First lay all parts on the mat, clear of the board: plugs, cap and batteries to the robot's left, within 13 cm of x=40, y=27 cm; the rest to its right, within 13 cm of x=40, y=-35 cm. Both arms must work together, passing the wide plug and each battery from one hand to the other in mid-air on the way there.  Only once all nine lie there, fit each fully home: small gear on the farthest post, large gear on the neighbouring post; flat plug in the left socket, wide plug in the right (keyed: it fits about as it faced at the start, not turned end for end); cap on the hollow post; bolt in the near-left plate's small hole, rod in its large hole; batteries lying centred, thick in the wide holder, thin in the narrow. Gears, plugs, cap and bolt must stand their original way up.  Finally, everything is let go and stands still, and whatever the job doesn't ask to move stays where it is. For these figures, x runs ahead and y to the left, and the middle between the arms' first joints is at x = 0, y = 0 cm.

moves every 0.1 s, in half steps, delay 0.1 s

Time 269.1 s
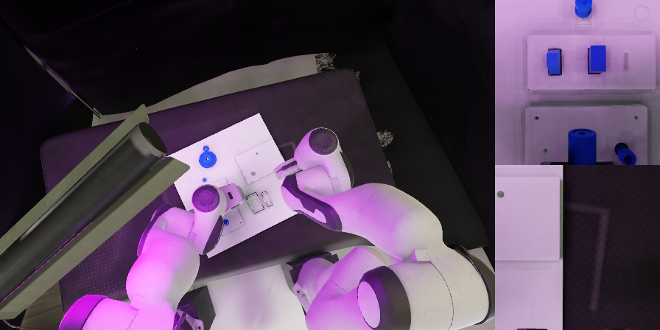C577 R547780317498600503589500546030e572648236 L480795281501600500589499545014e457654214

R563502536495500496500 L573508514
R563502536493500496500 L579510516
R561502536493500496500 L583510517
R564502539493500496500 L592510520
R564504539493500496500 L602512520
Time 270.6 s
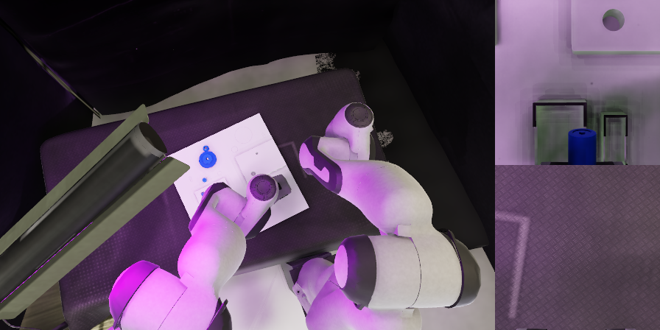C577 R568779331499600501589500546030e565649244 L513800288501600500589500546014e471663224

L527522501
L527522501
L525518501
L523514500
L518510501
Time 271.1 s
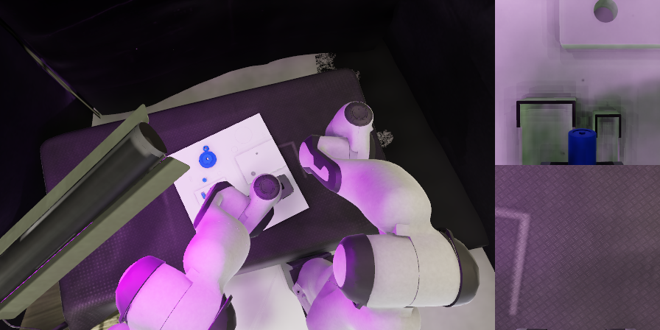C577 R568779331500600500589500546030e564649245 L515802288500600499589500546014e472665225

L516508500
L515506500
L515506498
L513506497
L509504498
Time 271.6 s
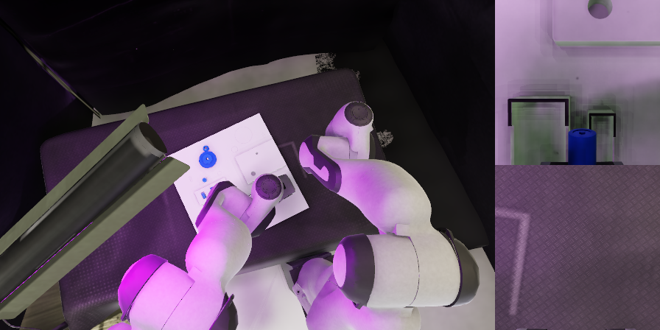C577 R568779331500600500589500546030e564649245 L517803288500600499589500546014e473666226

L504504501
hold
hold
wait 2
L504504507
L509508513
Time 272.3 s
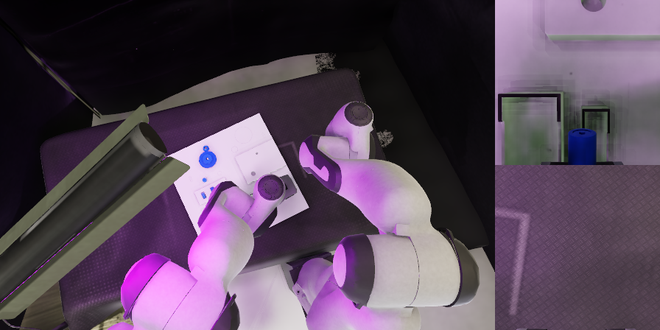C577 R568779331500600500589500546030e564649245 L518803288500600499589500546014e474666226

L508508515
L509514513
L506518510
L505516505
L503514505
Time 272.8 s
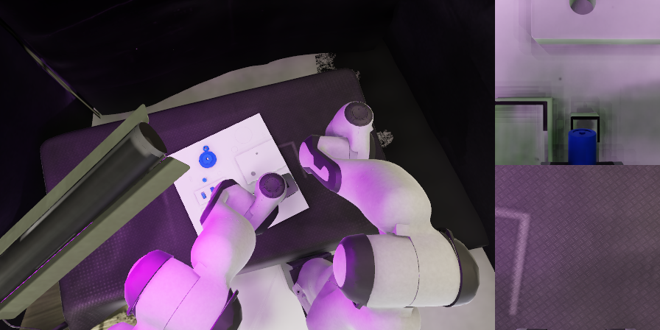C577 R568779331500600500589500546030e564649245 L519805290500600499589500546014e475668228

L501512502
L501506502
hold
hold
hold
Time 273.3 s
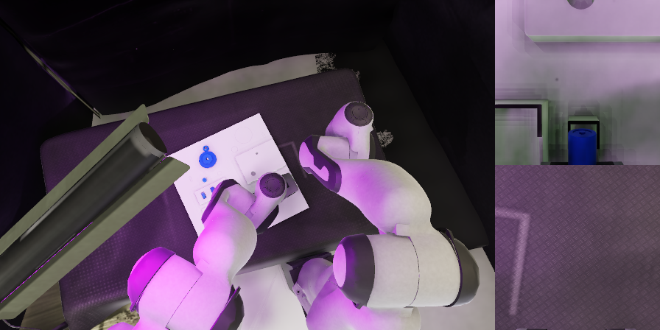C577 R568779331500600500589500546030e564649245 L519807290500600499589500546014e476669229

L500502500
L500504500
L500504500
hold
hold
hold
L500502500
L500504500
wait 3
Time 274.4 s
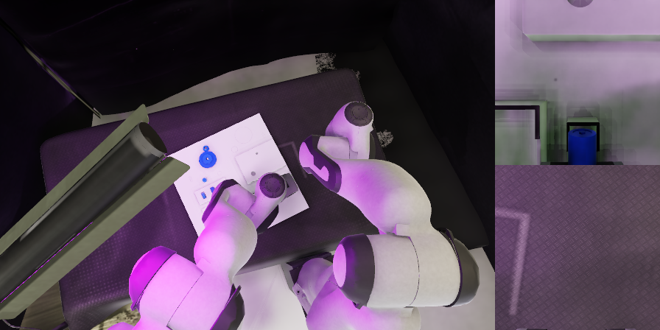C577 R568779331500600500589500546030e564649245 L519808290500600499589500546014e476670229

L500502500
hold
hold
L500504500
L500504500
L500506500
L500506500
L500504500
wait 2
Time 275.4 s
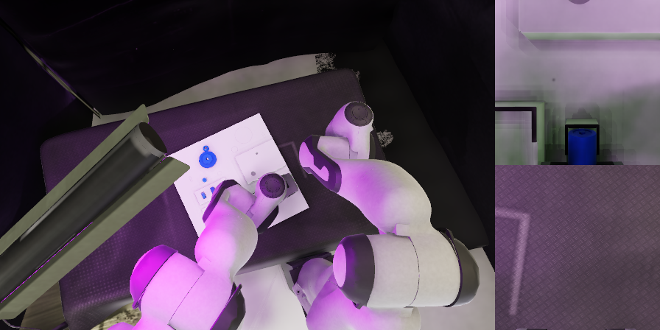C577 R568779331500600500589500546030e564649245 L519809291501600500589500546014e476670230

hold
L500502500
L498504499
L498506499
L498508499
L498508499
L498510499
L498508499
L498508499
L498508499
L498508499
L498508499
L498508499
L498508499
L498508499
L500502500
L502498501
L502498501500500500514
L502498501500500500505
L502498501500500500505
L497498497
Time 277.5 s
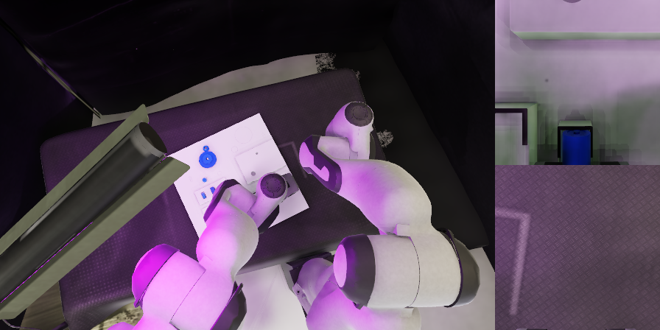C577 R568779331499600500589501546030e564649245 L520809291501600500589499546020e477671230

L497498497
L496498499
L496498499
L496498499
L497498497
L497496497
L496494499
L496492499
L497472497
L497452497
L492420498498500501524
L487390496498500501524
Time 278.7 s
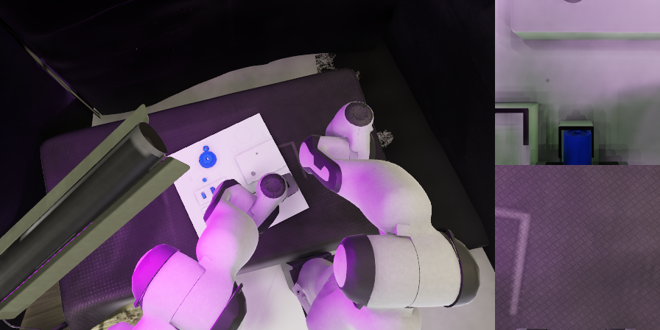C577 R568779331499600500589501546030e564649245 L521808291501600501589499546028e476669229

L455384490498500501515
L422394482
L402414473
L389440467
L386456464
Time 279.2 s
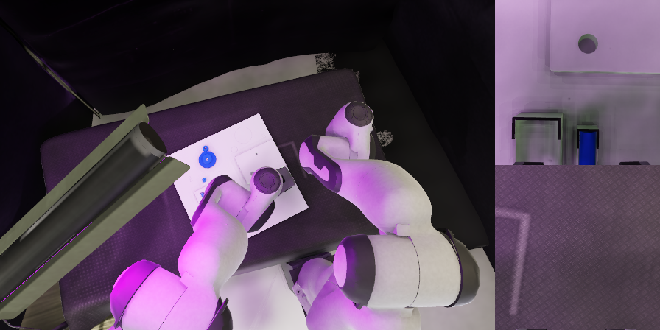C577 R568779331499600500589501546030e564649245 L512795293500600501588499548041e469662223

L386464462
L418468467
L419470469
L419472469
L407474470
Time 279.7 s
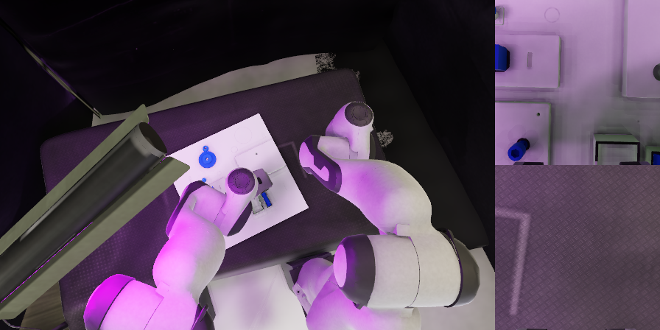C577 R568779331499600500589501546030e564649245 L495793290499600499588501547041e462658219

L425474473
L421474472
L419474471
L409474470
L428474474
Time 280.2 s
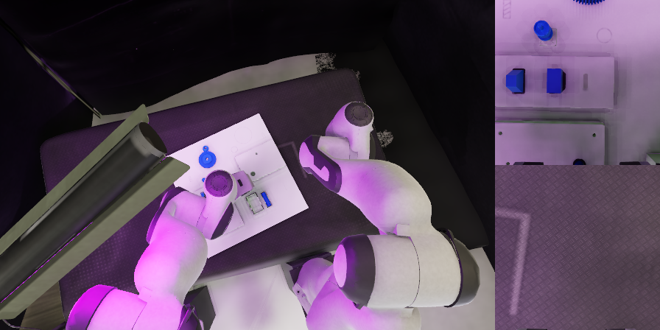C577 R568779331499600500589501546030e564649245 L481793289498600499588502547041e457655217

L425474473
L421474472
L411476469
L429478472
L427478471
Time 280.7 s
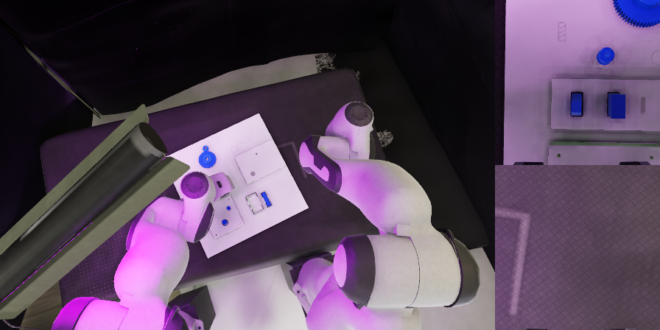C577 R568779331499600500589501546030e564649245 L465792287498600499588502547041e452654214

L425478471502502494500
L415478470502502494500
L433478473502502494500
L429478472502502494500
L427478471502504494500
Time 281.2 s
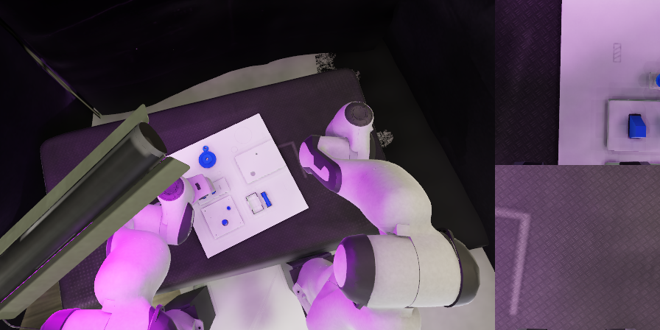C577 R568779331499600500589501546030e564649245 L451792285498600499588502548041e448653212

L417480471502504494500
L437480472504504495500
L433480471504504495500
L431480472504504495500
L419482471502504494500
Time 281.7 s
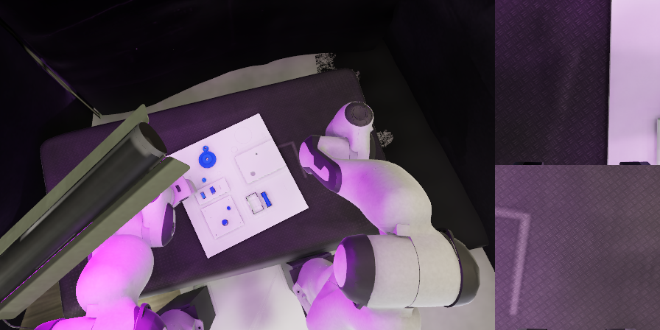C577 R568779331499600500589501546030e564649245 L437791283498600499588502547041e444652211

L439482475502502494500
L435486473502502494500
L433488473502504494500
L423492472502504494500
L442492476502504494500
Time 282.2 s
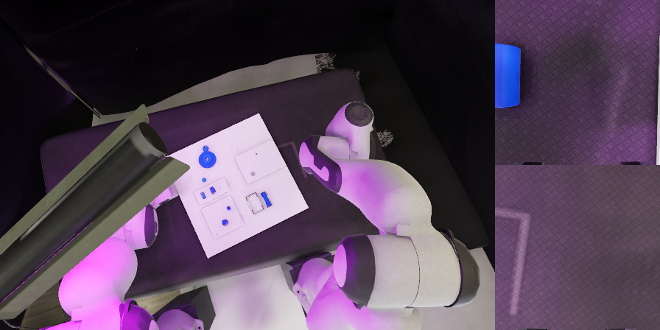C577 R568779331499600500589501546030e564649245 L423791281498600499588502547041e441652210

L446504479502504494500
L453512483502504494500
L454520485
L456524486
L471518492
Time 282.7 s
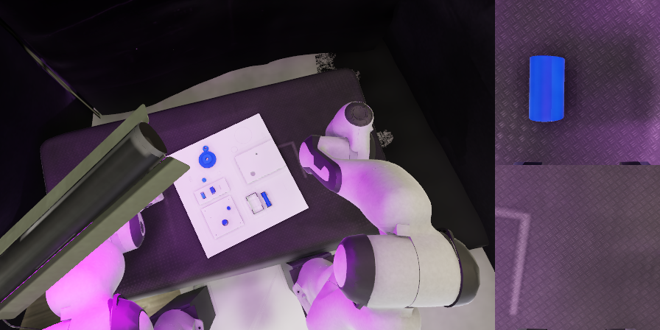C577 R568779331499600500589501546030e564649245 L412793278499600499588501547041e438653212

L476516495
L482514497
L482512497
L485512496
L485512496
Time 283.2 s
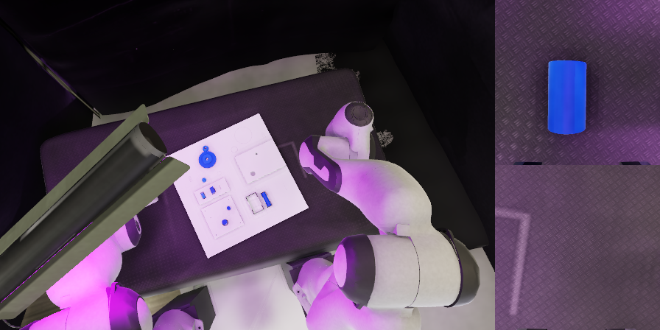C577 R568779331499600500589501546030e564649245 L408796278499600499588501547041e437654216

L487512496
L488512497
L492510498
L498506499
hold
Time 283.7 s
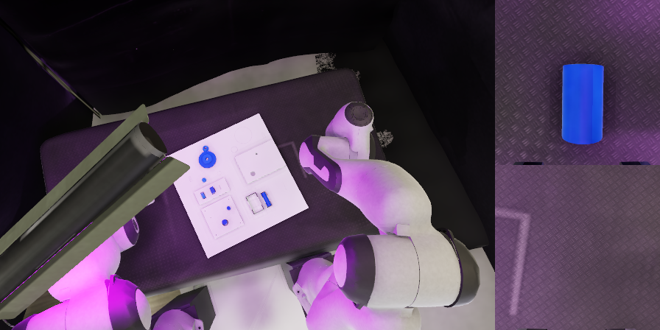C577 R568779331499600500589501546030e564649245 L405798277499600499588501547041e436656218

L504498501
L504496499
L502496499
L502496499
L502496499
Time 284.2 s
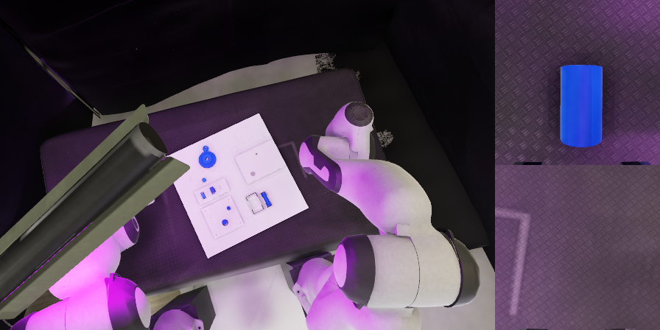C577 R568779331499600500589501546030e564649245 L405799277501600499589500546041e436656218

L502496499
L502496499
L502496499
L501496498
L501496498
L501496498
L501496498
L501498496
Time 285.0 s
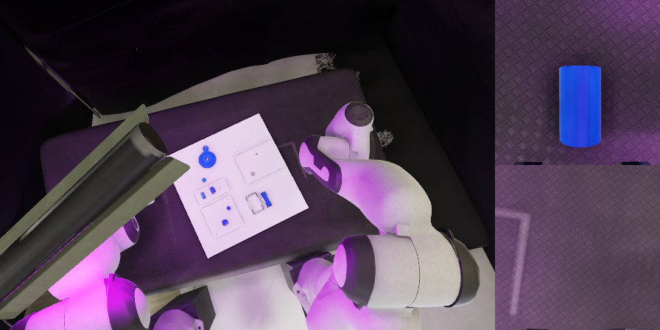C577 R568779331499600500589501546030e564649245 L405798278501600500589499546041e436656218

L501498496
L501500496
L503500497
L503500497
hold
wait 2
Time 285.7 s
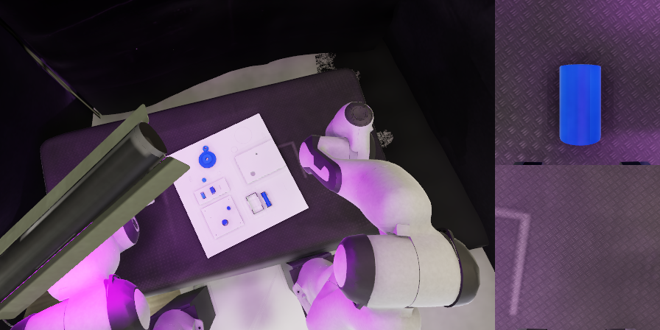C577 R568779331499600500589501546030e564649245 L406798277501600500589499546041e436656218

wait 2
L491510518
L482520534
L482522536
L479536540
L480548536
L480552534
L481552532
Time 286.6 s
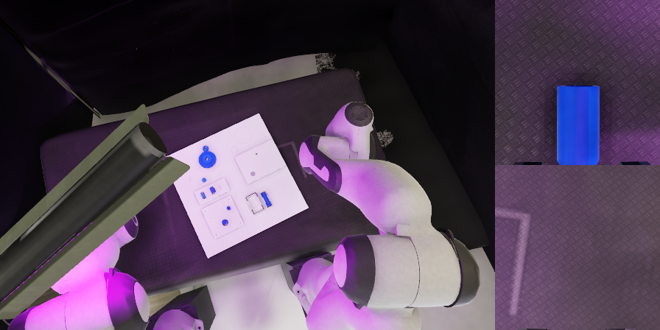C577 R568779331499600500589501546030e564649245 L404800282501600500589499546041e435658222

L482544528
L485542523
L486540519
L489538516
L489540516
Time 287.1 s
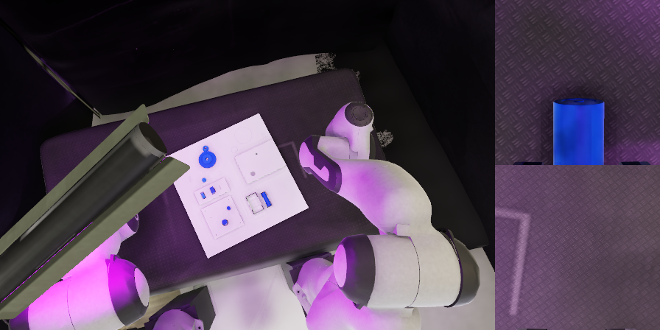C577 R568779331499600500589501546030e564649245 L403805283502600499589499546041e433661227

L489540516
L487534515
L488528513
L488522513
L490520514
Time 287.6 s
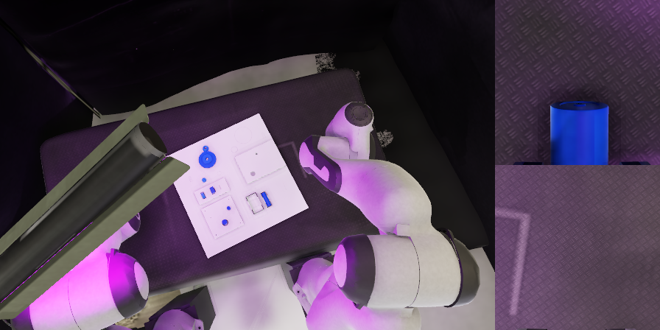C577 R568779331499600500589501546030e564649245 L403807283502600498589499546041e432663229

L490518514
L490518514
L490518512
L493514509
L496510505
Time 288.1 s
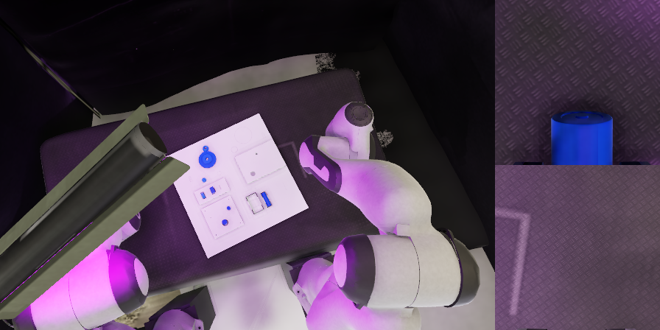C577 R568779331499600500589501546030e564649245 L402809285501600499589499546041e432664230

L499502504
hold
L500494500
L501494498
L501496496
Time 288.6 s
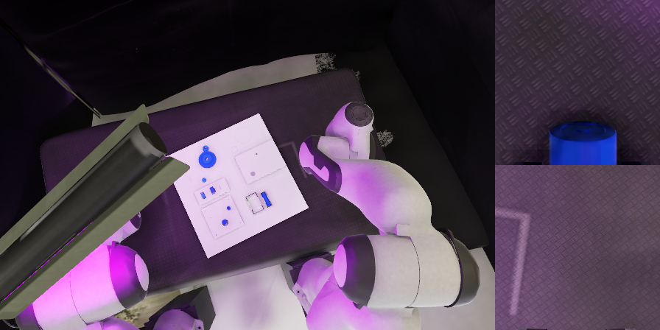C577 R568779331499600500589501546030e564649245 L401810285501600500589499546041e432665232

L501496496
L501496496
L503496497
L503496497
L503496497
L503496497
L503496497
L503496497
L503496497
L502496499
L501498498
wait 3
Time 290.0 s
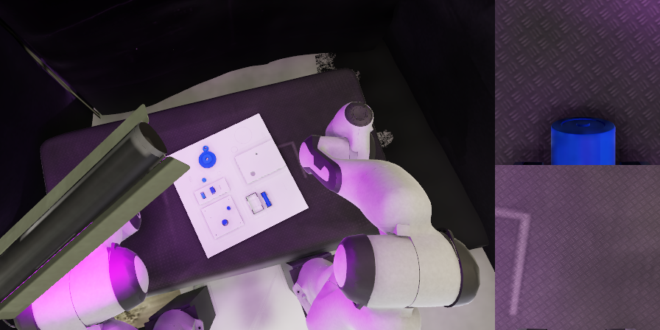C577 R568779331499600500589500546030e564649245 L402809285501600500589499546041e432664231

hold
L500500500500498500460
L500502500500498500460
L500500500500498500469
L500500500500500500469
L499500502500500500469
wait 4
L499480502
L499460502
L504430501
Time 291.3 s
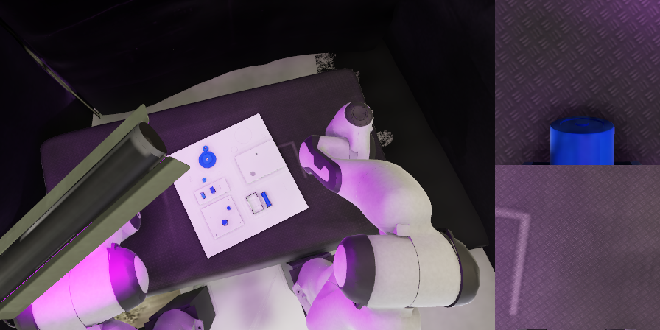C577 R568779331499600500589500546030e564649245 L402808286501600500589499546032e433663229

L507406496
L544398492
L578400489
L602428485
L611452483
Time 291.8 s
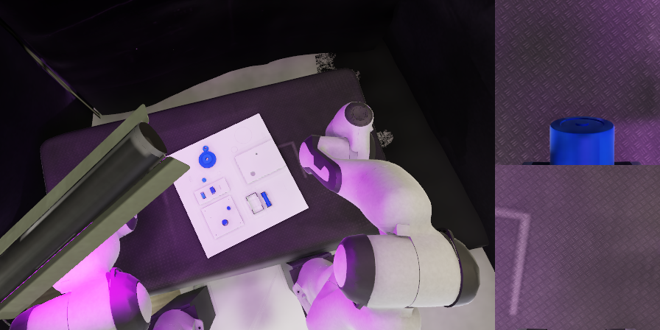C577 R568779331499600500589500546030e564649245 L409793287502600501589498545032e437656219

L605472482
L569486482
L566494485
L570496488
L584496490
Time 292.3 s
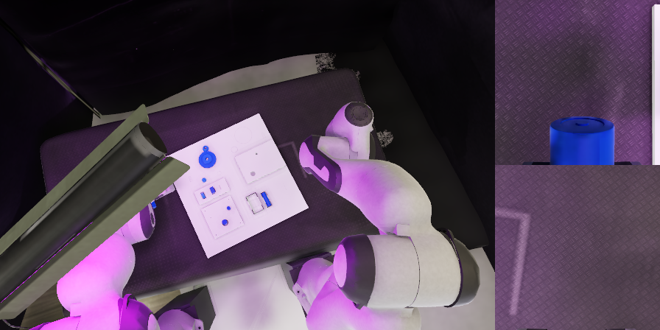C577 R568779331499600500589500546030e564649245 L425790286502600501589498545032e442652212

L566496494
L571496493
L574496494
L587496493
L566496494
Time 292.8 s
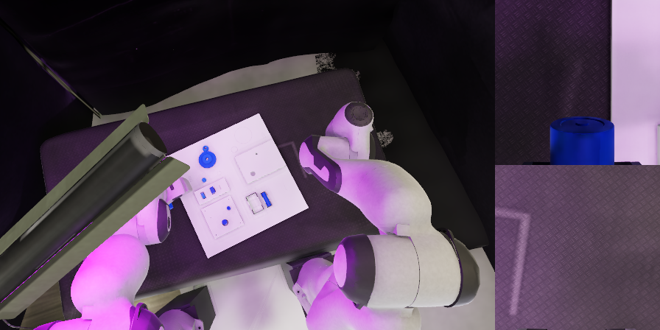C577 R568779331499600500589500546030e564649245 L440789285502600500589498545032e445652210

L570496495
L572496495
L585496495
L564496495
L568498496
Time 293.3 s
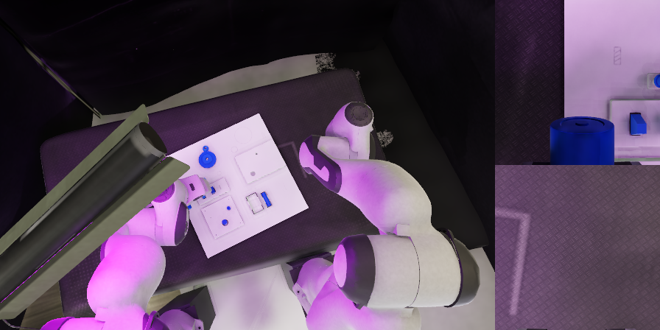C577 R568779331499600500589500546030e564649245 L455789285502600500589498545032e448652210

L571498497
L584496498
L566496502
L569496505
L573498506
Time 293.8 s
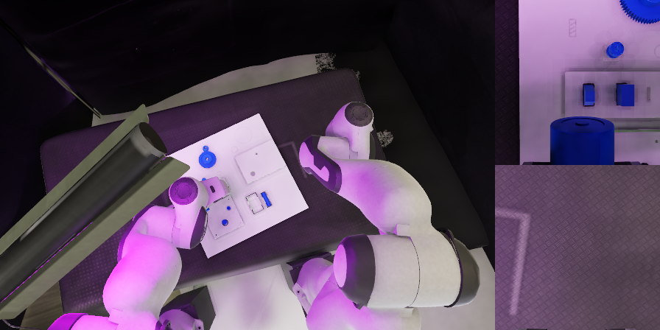C577 R568779331499600500589500546030e564649245 L468789284503600500589498545032e451652209

L586500505
L567502506
L571506507496498505490
L574508508496498505490
L587510510496498505490
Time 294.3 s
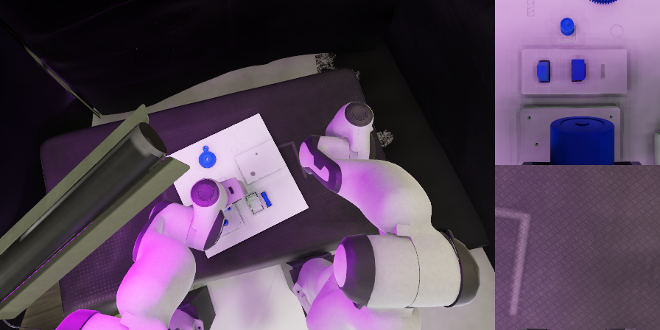C577 R568779331499600500589500546030e564649245 L482787283503600501589497545032e454652209

L568512509496498505490
L572518510496498505490
L574524510496496505490
L578526511498496506490
L561524511498498506490
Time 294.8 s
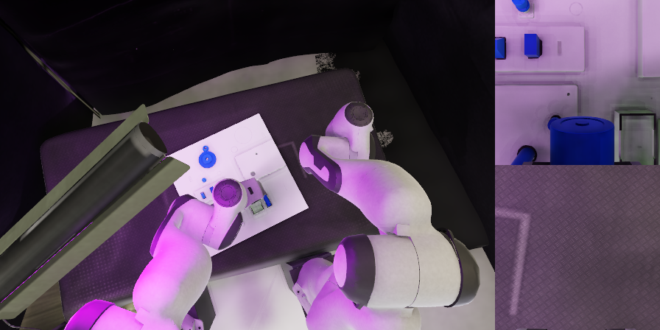C577 R568779331499600500589500546030e564649245 L496787283503600501589497545032e458653211

L551534510496498505490
L539540511496498505490
L532544511498498506490
L532544513
L527536514
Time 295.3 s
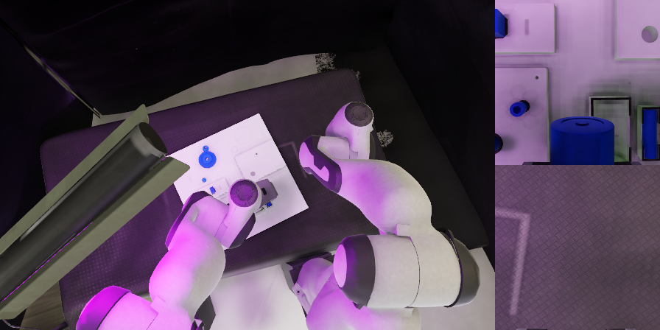C577 R568779331499600500589500546030e564649245 L503791283502600499589499545032e462656215

L523534515
L519532514
L517532513
L517532513
L520532512
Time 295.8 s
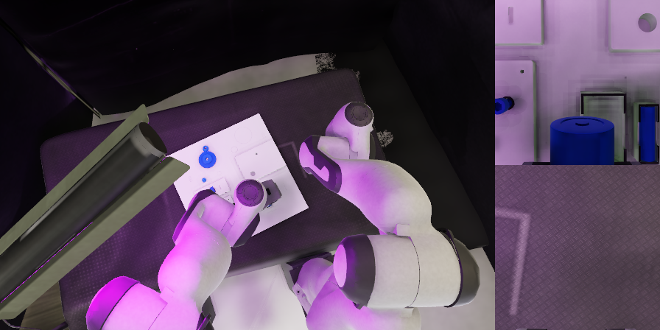C577 R568779331499600500589500546030e564649245 L505795283501600499589500545032e464658218

L517530513
L515526513
L511520513
L509518513
L509516513
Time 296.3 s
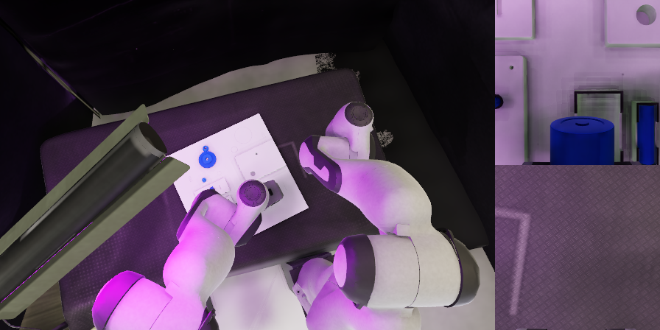C577 R568779331499600500589500546030e564649245 L507797283501600498589500545032e466659220

L507514512
L506514510
L504510507
L501506504
hold
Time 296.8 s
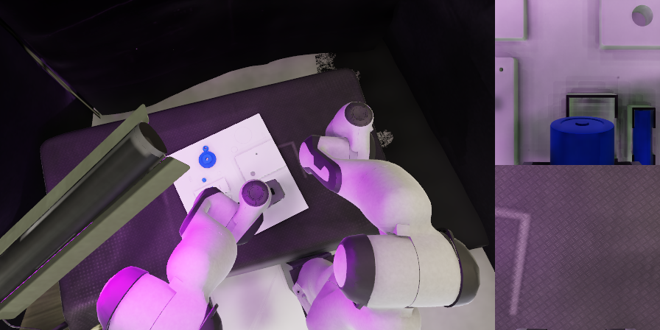C577 R568779331499600500589500546030e564649245 L508799284500600500589500546032e467660222

hold
L498496499
L498496499
L499496498
L499496498
L499496498
L499496498
L499496498
L499496498
L499496498
L499496498
L499496498
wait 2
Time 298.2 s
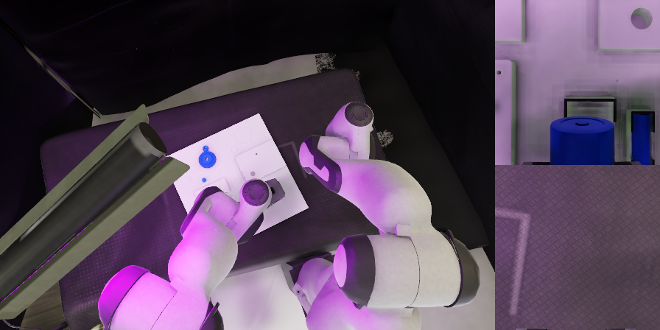C577 R568779331499600500589500546030e564649245 L508799285500600500589500546032e467661222

L497500497
L497500497
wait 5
L504506509
L506510516
L508510517
L507516519
L510522517
L508524517
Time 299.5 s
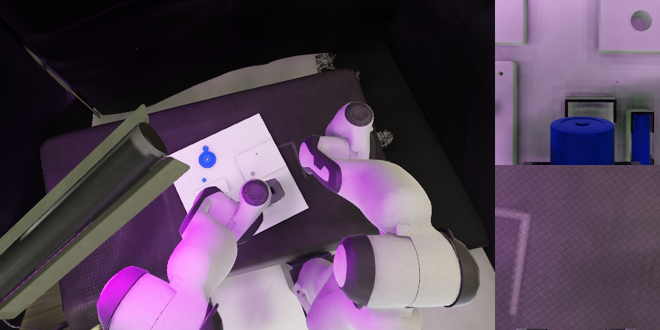C577 R568779331499600500589500546030e564649245 L508798285500600500589500546032e467661222

L508526515
L508528515
L508524515
L510522517
L510520517
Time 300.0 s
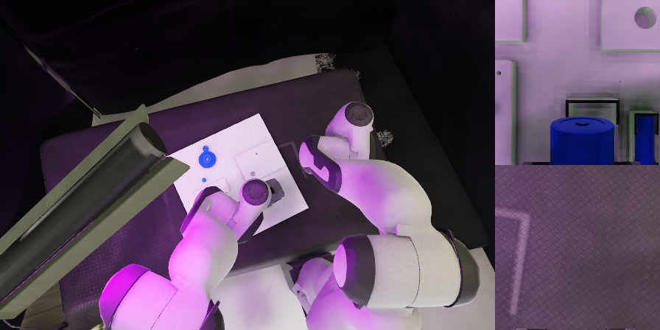C577 R568779331499600500589500546030e564649245 L508800285500600499589500546032e467661223

L510518517
L508520515
L508522515
L507520512
L506516510
